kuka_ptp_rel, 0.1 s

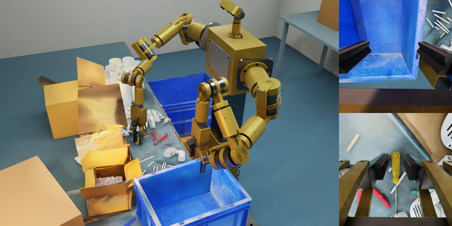R joints -23 94 32 -37 48 85 12, 473 -59 21, 9 6 -99, 62 -79 0, 31. L joints 7 42 -51 -109 -101 134 -80, 352 478 262, 2 -3 -100, 2 -100 3, 91. Camera 862 1537 1330, -28 -78 -56, -94 34 0

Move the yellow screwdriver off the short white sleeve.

R: PTP_REL {A1 -0.04, A2 -0.01, A3 -0.07, A4 -0.12, A5 -0.04, A6 -0.02, A7 0.11}
R: GRIP(0.0)
